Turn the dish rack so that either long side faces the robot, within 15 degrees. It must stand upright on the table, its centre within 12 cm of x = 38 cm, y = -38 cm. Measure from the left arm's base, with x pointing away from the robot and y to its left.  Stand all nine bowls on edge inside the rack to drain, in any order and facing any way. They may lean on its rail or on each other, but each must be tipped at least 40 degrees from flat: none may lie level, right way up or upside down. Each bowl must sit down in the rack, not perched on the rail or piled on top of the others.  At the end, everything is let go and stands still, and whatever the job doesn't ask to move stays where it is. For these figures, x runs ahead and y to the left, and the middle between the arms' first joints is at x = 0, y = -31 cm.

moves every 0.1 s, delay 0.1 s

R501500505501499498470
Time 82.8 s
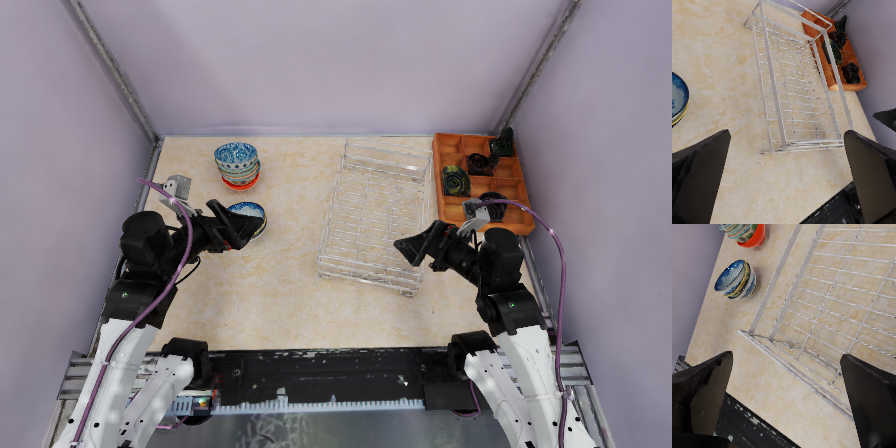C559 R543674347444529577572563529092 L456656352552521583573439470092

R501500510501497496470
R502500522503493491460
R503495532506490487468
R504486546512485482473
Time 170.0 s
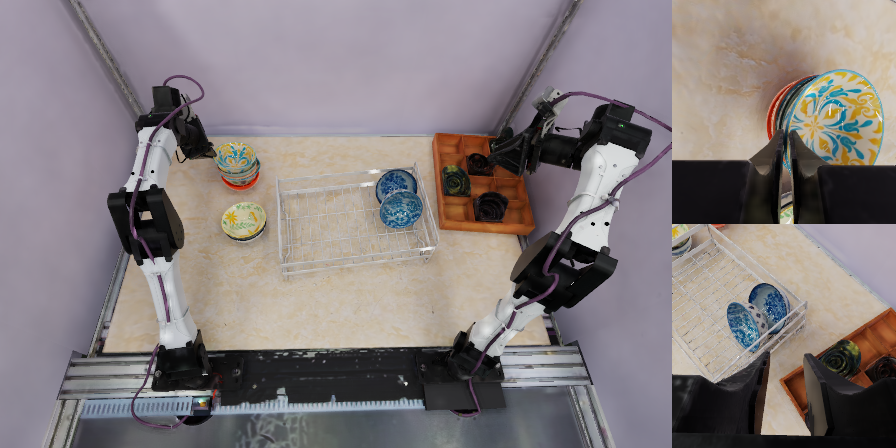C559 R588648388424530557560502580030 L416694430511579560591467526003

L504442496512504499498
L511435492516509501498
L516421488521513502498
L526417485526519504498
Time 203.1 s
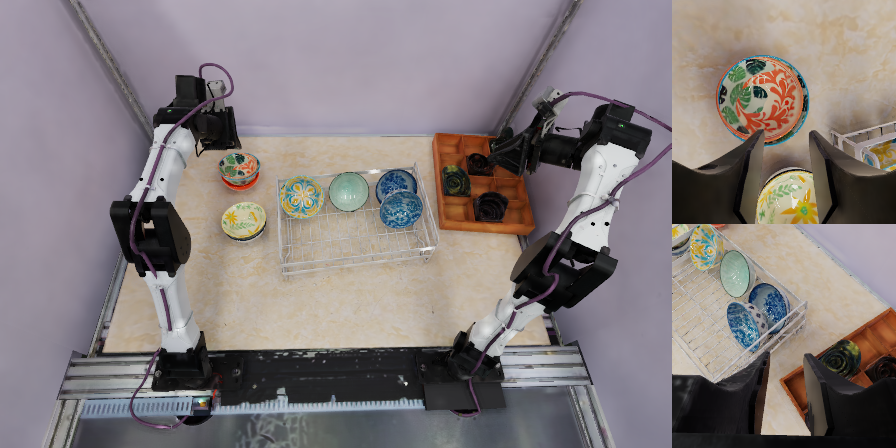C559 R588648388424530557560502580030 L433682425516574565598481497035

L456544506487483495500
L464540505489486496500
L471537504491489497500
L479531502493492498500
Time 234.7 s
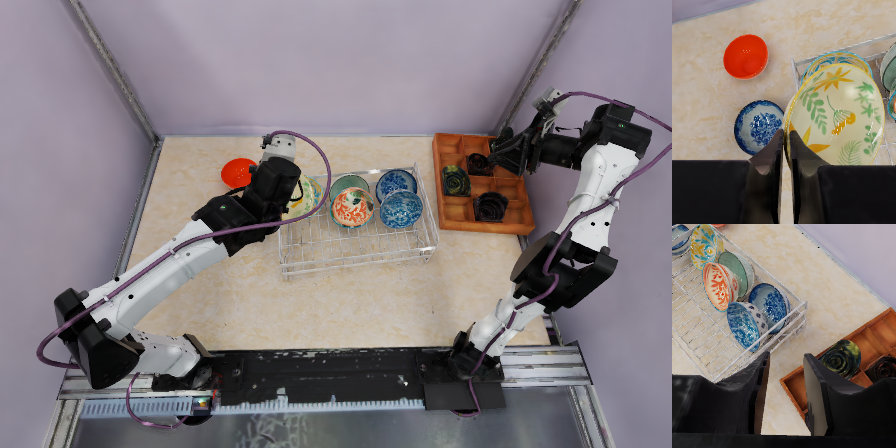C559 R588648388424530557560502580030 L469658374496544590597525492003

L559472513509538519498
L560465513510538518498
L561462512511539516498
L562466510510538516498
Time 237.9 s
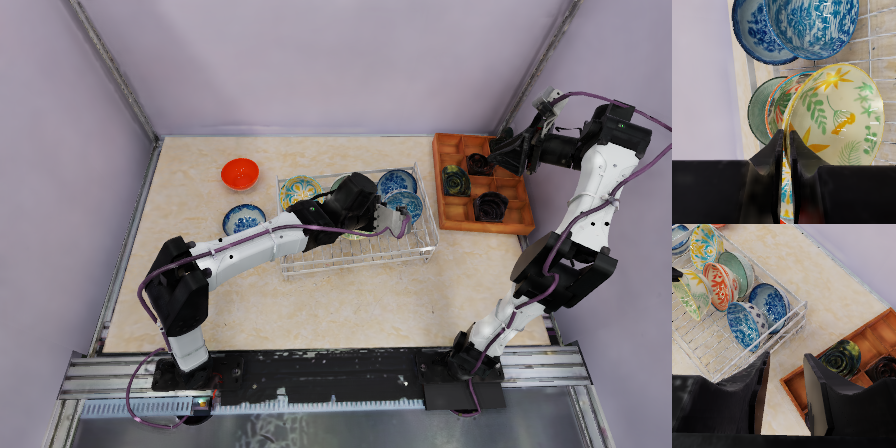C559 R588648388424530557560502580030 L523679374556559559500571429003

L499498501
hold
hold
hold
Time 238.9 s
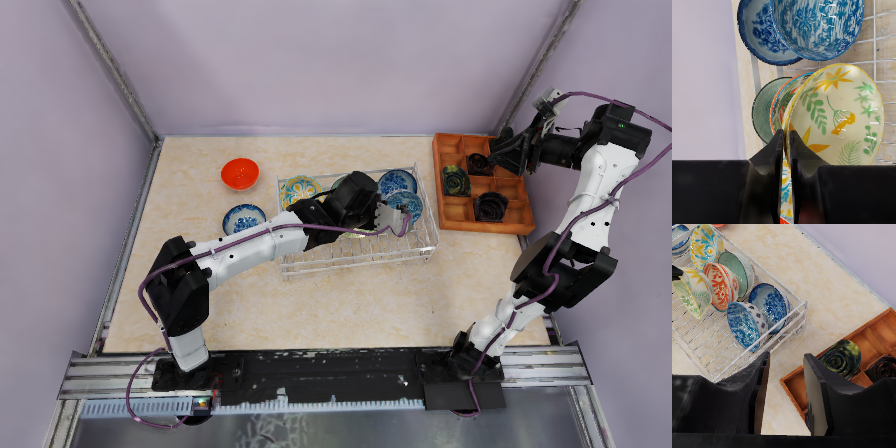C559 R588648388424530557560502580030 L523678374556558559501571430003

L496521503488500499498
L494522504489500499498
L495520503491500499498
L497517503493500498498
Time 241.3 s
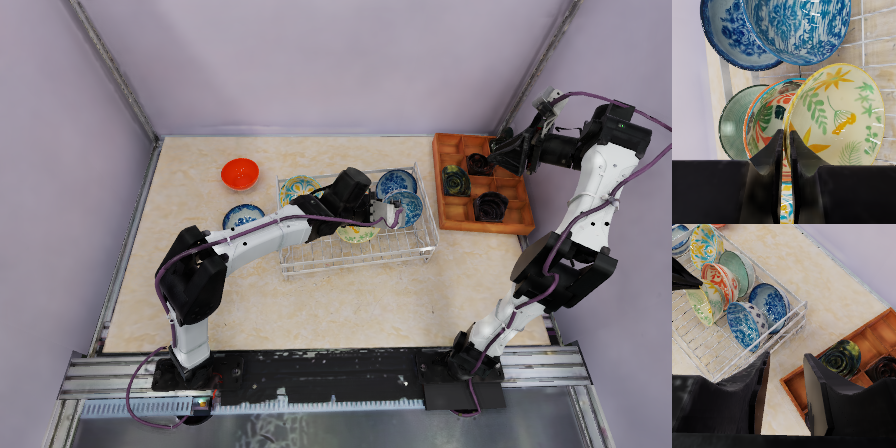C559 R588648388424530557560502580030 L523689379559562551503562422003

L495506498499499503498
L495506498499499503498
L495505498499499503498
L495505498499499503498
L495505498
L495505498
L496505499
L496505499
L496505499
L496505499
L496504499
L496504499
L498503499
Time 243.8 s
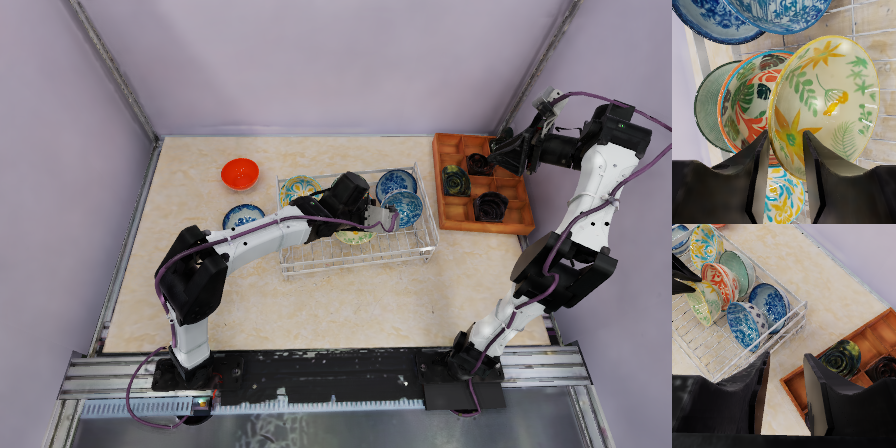C559 R588648388424530557560502580030 L517694378550570551500559419025

L522480502503505489500
L522480502503505489500
L521480502503504490500
L518481503503503491500
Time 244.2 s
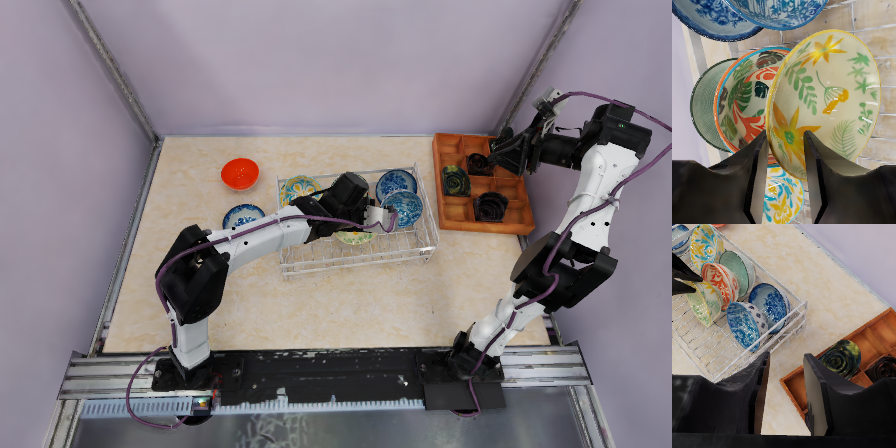C559 R588648388424530557560502580030 L517695378551570551500559419026

L513483504504502493500
L508486505503500495500
L504491503502499498500
L501492500
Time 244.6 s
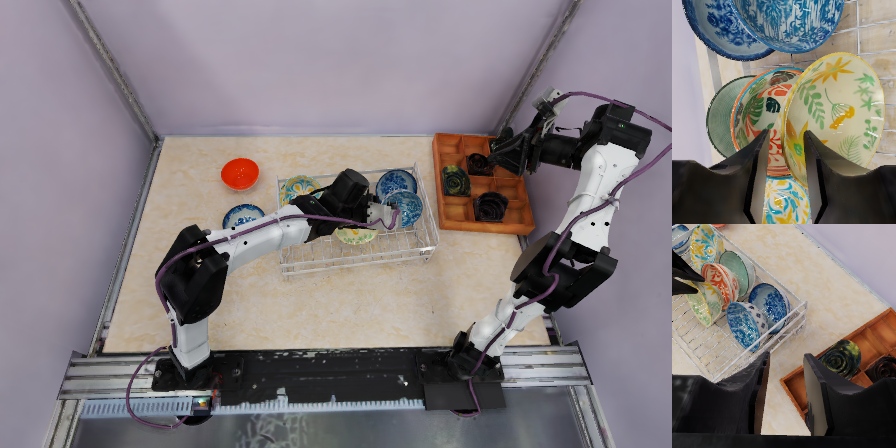C559 R588648388424530557560502580030 L521691379556565551502560420026

L499494498
L498493493
L498489489
L493482486498495499500
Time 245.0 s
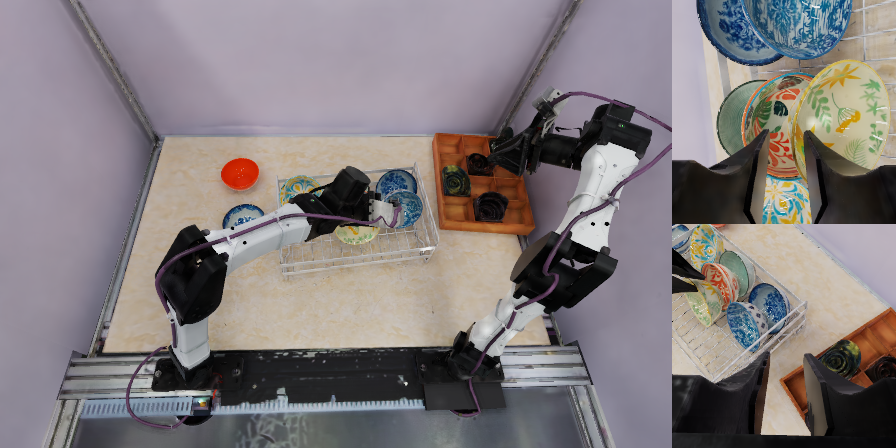C559 R588648388424530557560502580030 L522689379558564551502561421026

L486478485497492498500
L472476487494486496500
L461473489493482494500
L447478492490476491500
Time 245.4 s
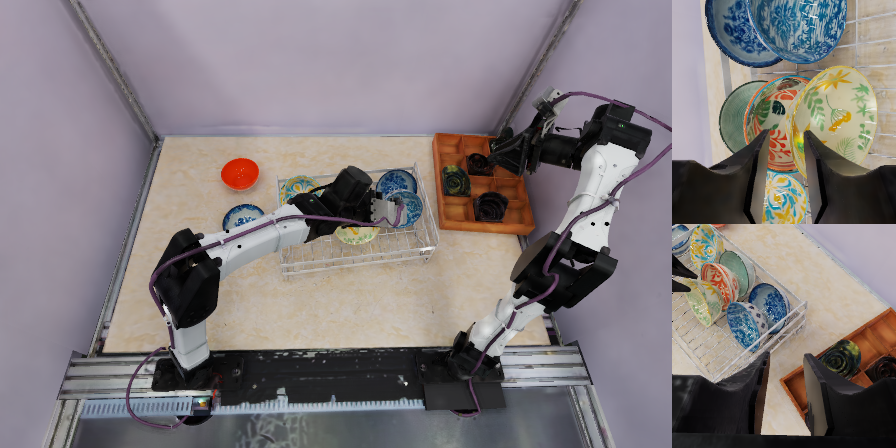C559 R588648388424530557560502580030 L522684376558562552508559420026

L436488495486471489500
L421503501483466488500
L415512505481463487500
L413516504480462486500
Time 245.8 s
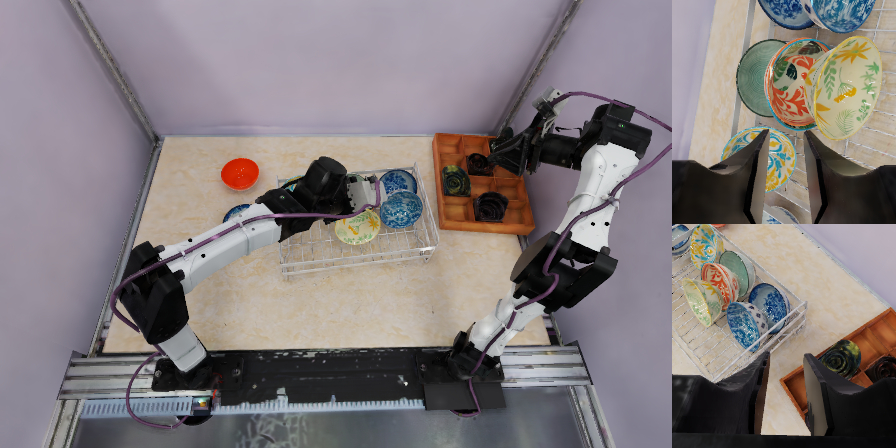C559 R588648388424530557560502580030 L507676377554559560536549420026

L416515502480463484500
L418513501480463483500
L419514498480464483500
L422516496479465482500
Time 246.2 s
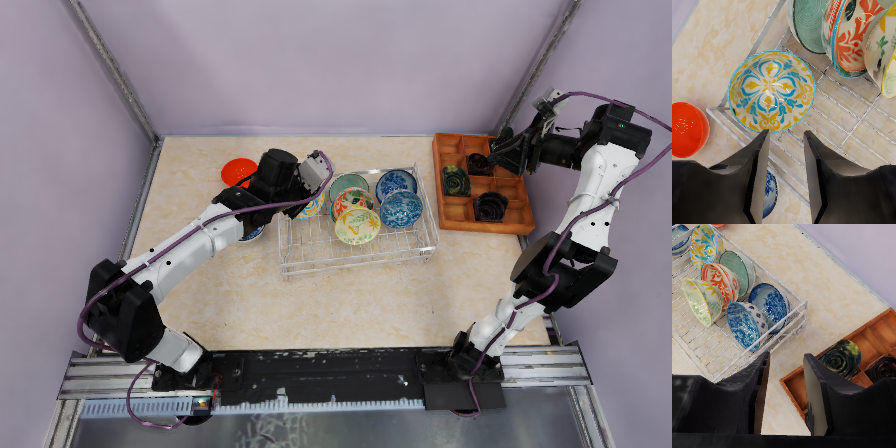C559 R588648388424530557560502580030 L481677382540561569570528435026

L424519494479466482500
L428524492479469483500
L433527491479471483500
L440533489481474485500
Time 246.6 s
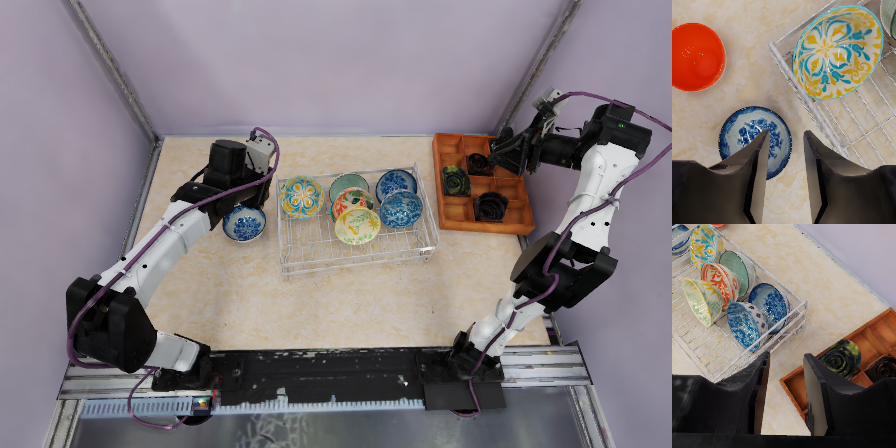C559 R588648388424530557560502580030 L457679385526564572592506461026

L445537488482477485500
L452544487484481487500
L456548488485483489500
L464550490488487491500
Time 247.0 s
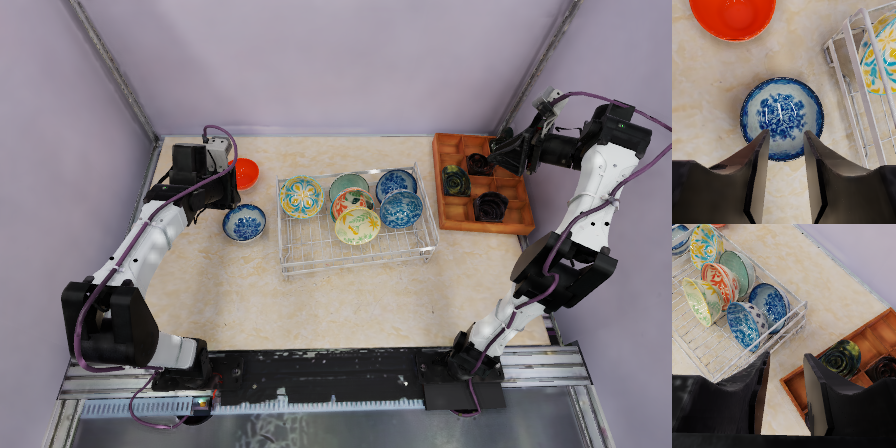C559 R588648388424530557560502580030 L437686385518569570598489486026

L470550493490489492500
L476546494492492493500
L479539495493493494500
L485530496495495495500
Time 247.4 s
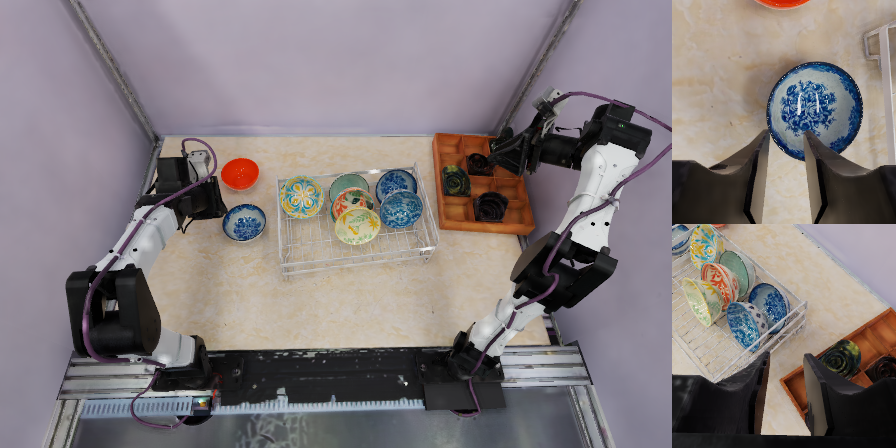C559 R588648388424530557560502580030 L427698385515573566598481498026

L489524495496496497500
L494520493496497498500
L497517491495498498500
L498516490495499498500
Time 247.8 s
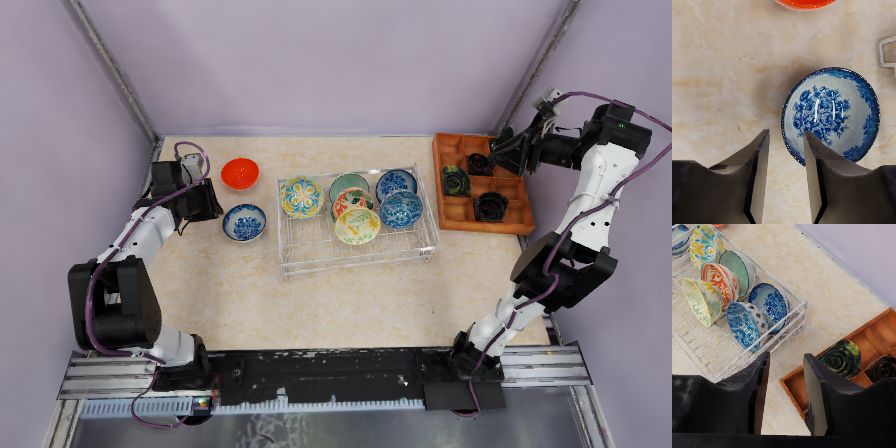C559 R588648388424530557560502580030 L424701386515573567598478502026

L498516489494499499500
L498516489494499499500
L498516489494498499500
L498515489495499499500
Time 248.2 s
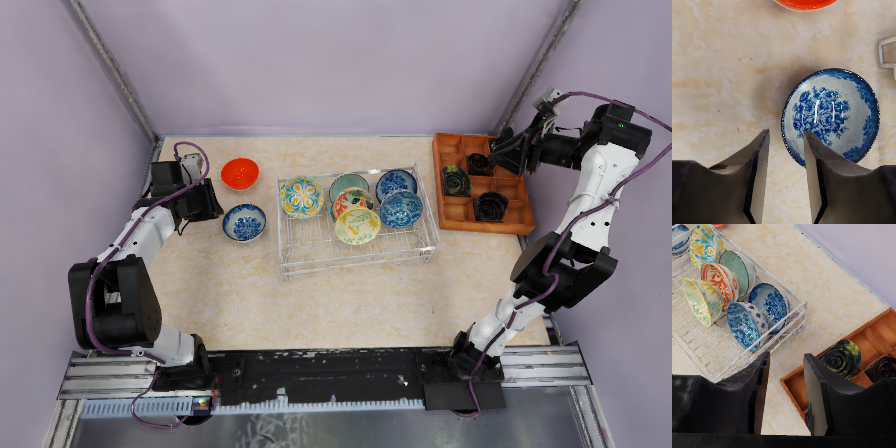C559 R588648388424530557560502580030 L424702386516573566597478502026

L499511491496499500500
L499505495
hold
hold
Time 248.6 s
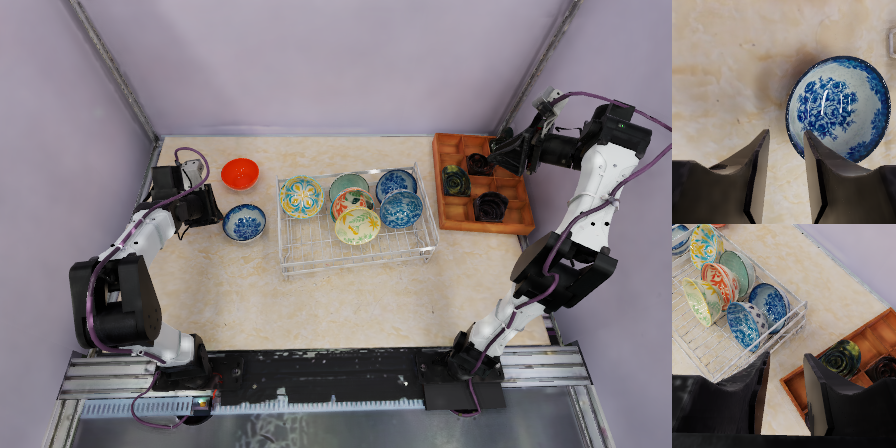C559 R588648388424530557560502580030 L423705384516575564597477503026

hold
L501503500
L501505502
L503511506500500499500
L504516509
L504512509
L504510510504500500500
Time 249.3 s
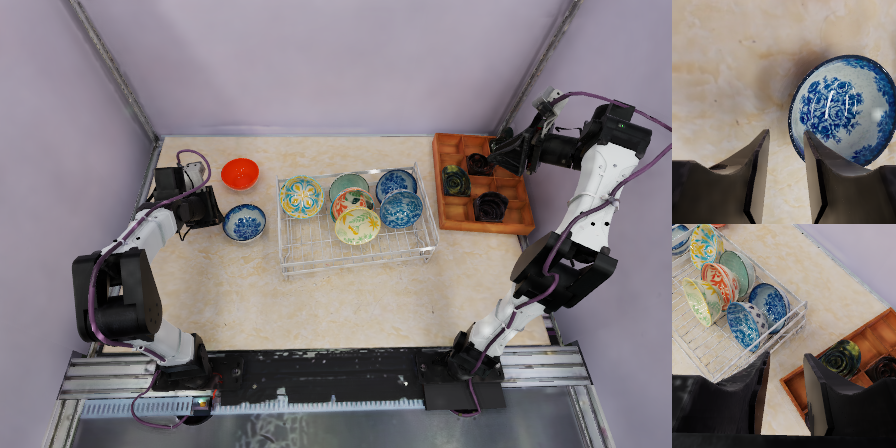C559 R588648388424530557560502580030 L424709384516577562597476505026

L504507510505500500500
L505507511505500500500
L505507509504500500500
L505506508504501501500
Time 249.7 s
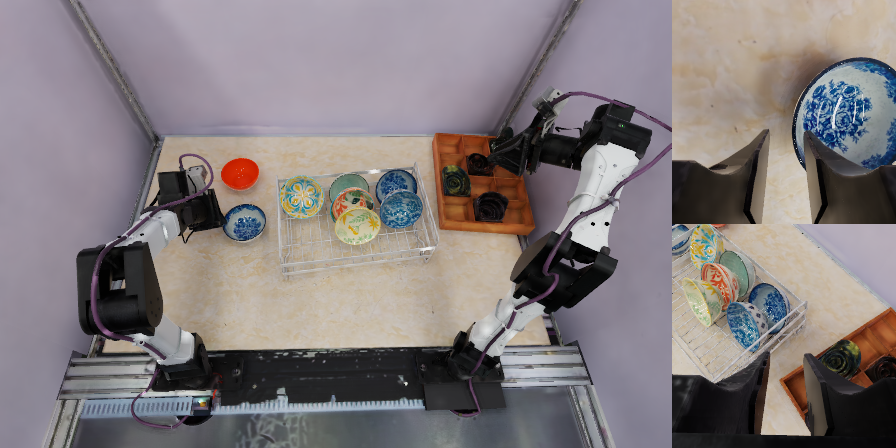C559 R588648388424530557560502580030 L424713385516576562597475505026

L505505507504501501500
L504504507504501501500
L504505507503500501500
L504504506503500501500
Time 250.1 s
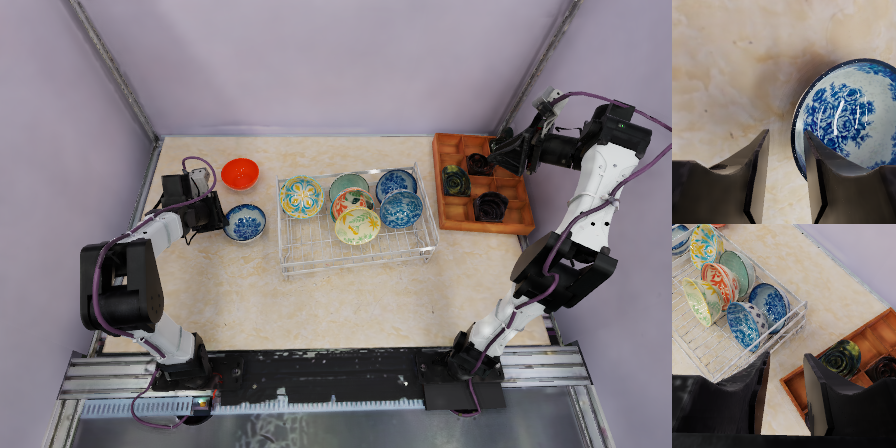C559 R588648388424530557560502580030 L425716385516576563597475505026

L503502506503500501500
L503500506503500501500
L501498506503500501500
L501498505
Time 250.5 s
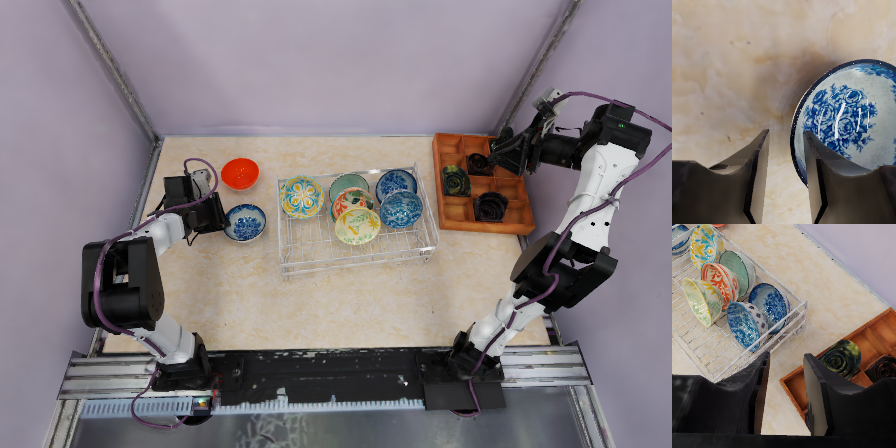C559 R588648388424530557560502580030 L425717386517576563597475505026

L501499505
L501499505
L501499504
L501499502
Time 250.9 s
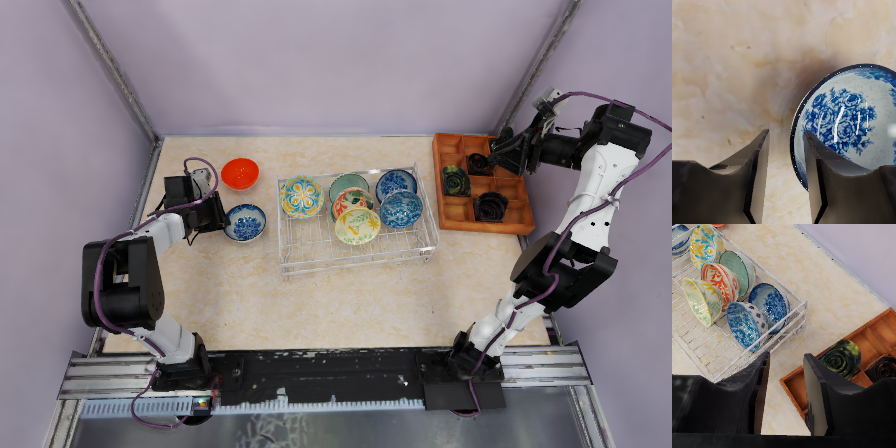C559 R588648388424530557560502580030 L425717386516575564597475504026

hold
hold
hold
hold
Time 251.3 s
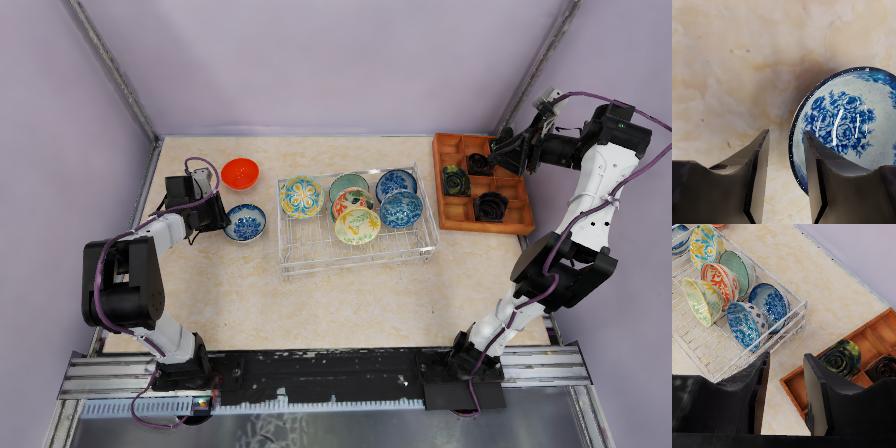C559 R588648388424530557560502580030 L425717387516574565597476504026

L500500500500500500474
L500500500500500500474
L500500500500500500485
hold
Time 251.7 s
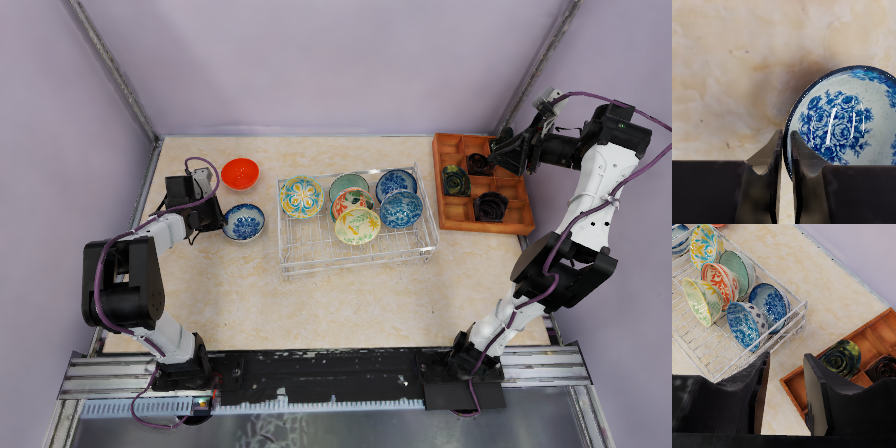C559 R588648388424530557560502580030 L426717387516574565597476504005

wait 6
L500497499
L500494499
L500485499
L500476499
L500459500500501501497
L500443501
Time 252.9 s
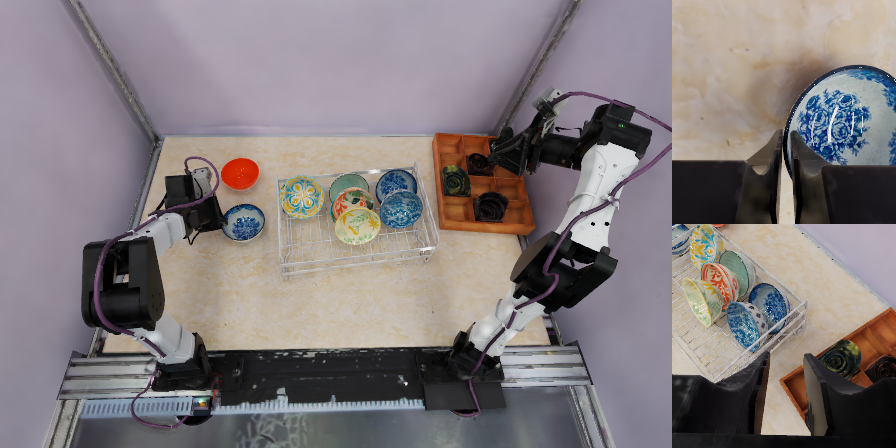C559 R588648388424530557560502580030 L426716386516575564597476505005

L501423504503502501497
L503409506506503501497
L505402505506505501497
L507404500505506502497
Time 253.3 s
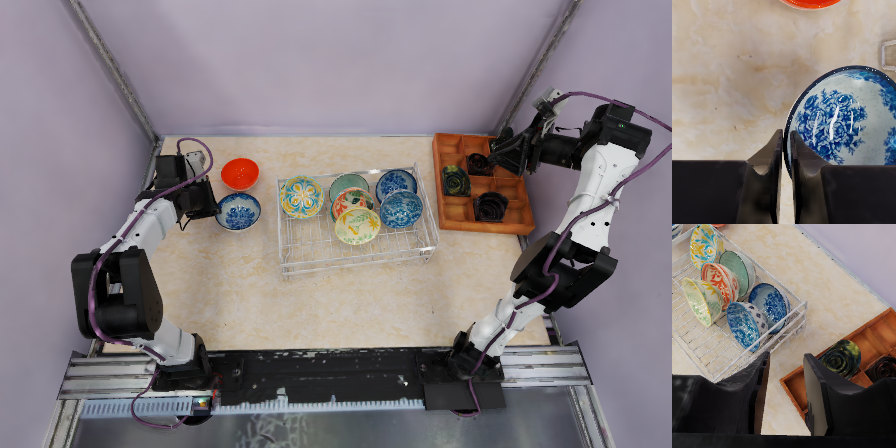C559 R588648388424530557560502580030 L425699388514576564597478505004

L513415495504509504497
L517425490505512506497
L524439487506517509497
L528447487508520512497
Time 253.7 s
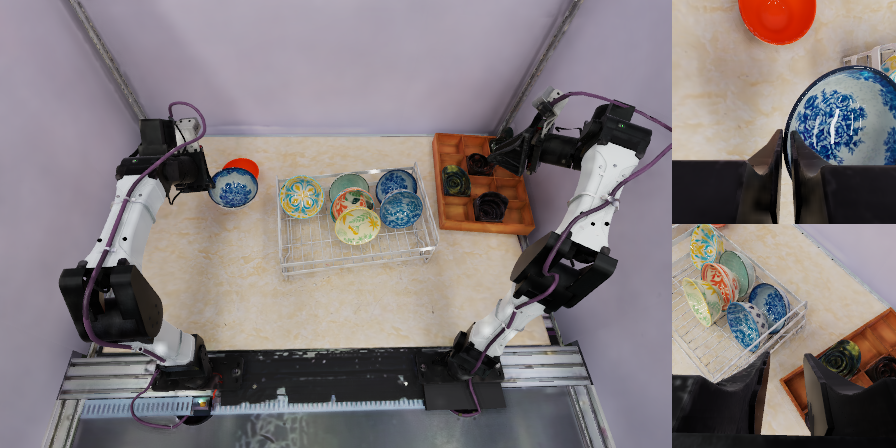C559 R588648388424530557560502580030 L428677390515574566598482497004

L534456489512525516497
L538460491515528518497
L540463492518531520497
L540463495520531520497
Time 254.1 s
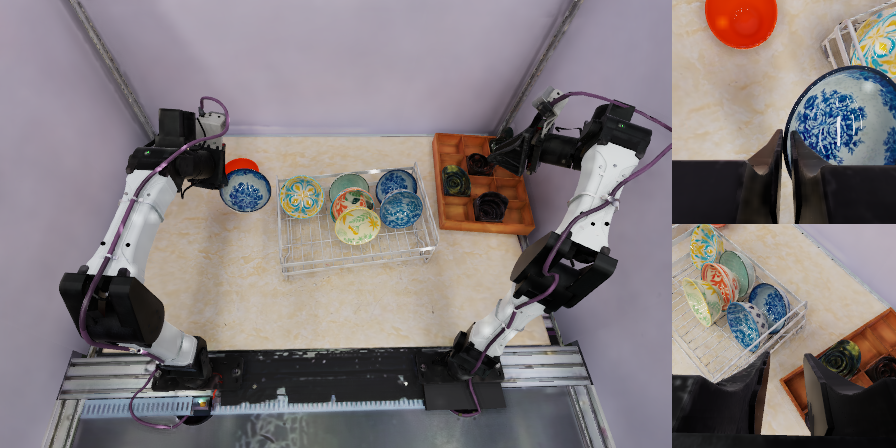C559 R588648388424530557560502580030 L439671387521574564596497472004

L540463497522532520497
L540463498523532520497
L540463500524532520497
L540462502525532520497
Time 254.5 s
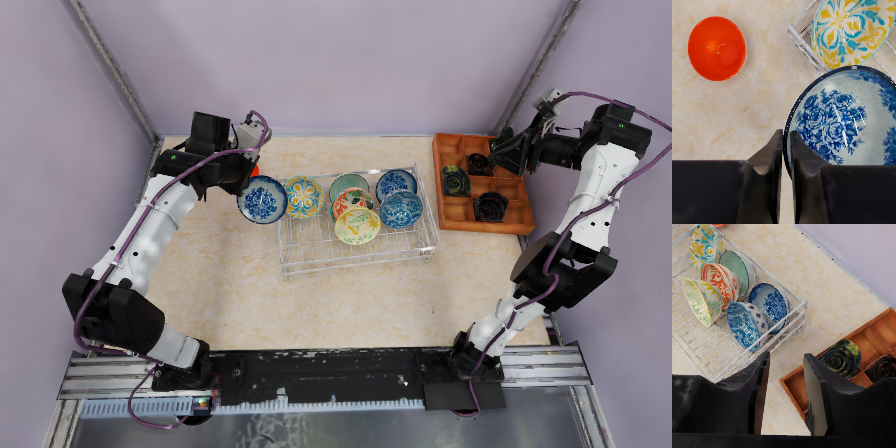C559 R588648388424530557560502580030 L454668384528573563580519442004

L540462503525533519497
L541461504525533519497
L542461505525533518497
L544460507525533518497
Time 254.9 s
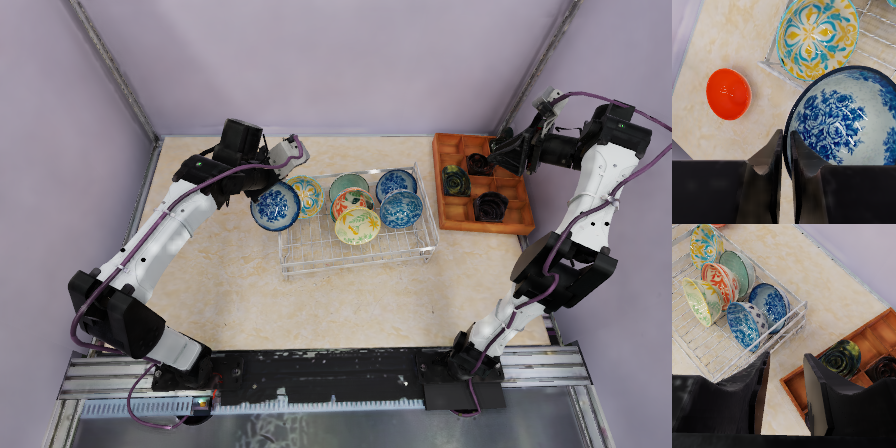C559 R588648388424530557560502580030 L467666382534571561550541424004

L545463508524533518497
L546466509523533518497
L543472507521531518497
L541475506521530517497
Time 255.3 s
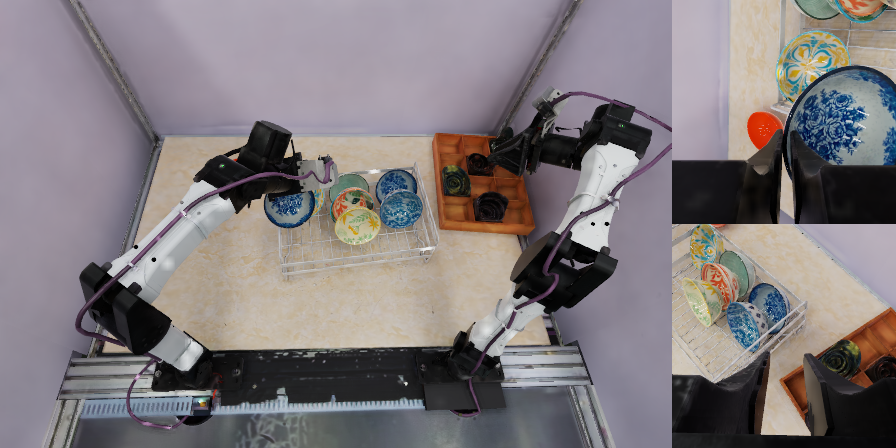C559 R588648388424530557560502580030 L481662381542570558513559420004

L534484504518526515497
L530492504517523512497
L523502506515517508497
L519512507513514505497
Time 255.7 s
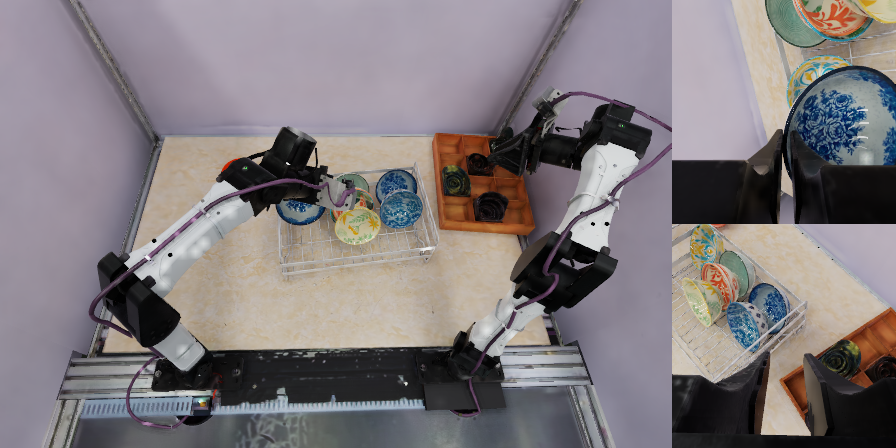C559 R588648388424530557560502580030 L491664379546571554483566427004

L513523507510509503497
L510523508509506500497
L510515509510504497497
L510507510510502495497
